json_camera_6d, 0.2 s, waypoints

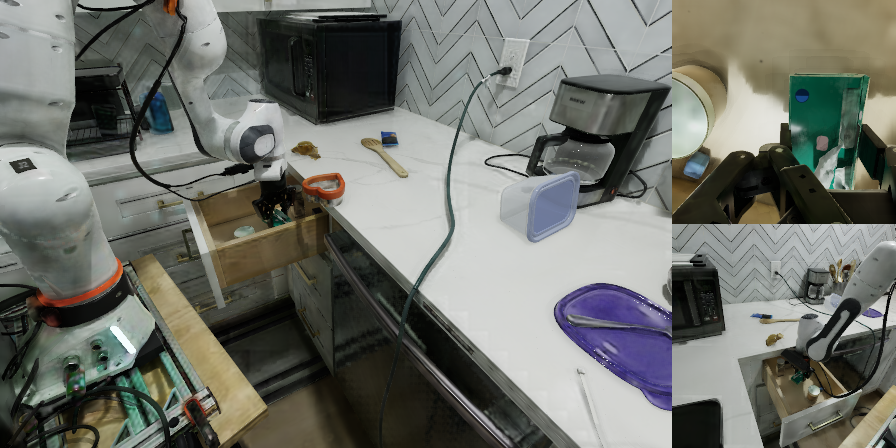R -173 -8 999, 1 83 56, 68 -41 61, 50. Camera 404, -1 -83 -56
{"arm": {"position": [-0.173, -0.008, 0.999], "rotation": [-0.734, -0.373, 0.567, 0.679, -0.412, 0.608], "gripper": 0.050}}

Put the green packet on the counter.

{"arm": {"position": [-0.190, -0.048, 0.956], "rotation": [-0.729, -0.373, 0.574, 0.685, -0.423, 0.594], "gripper": 0.049}}
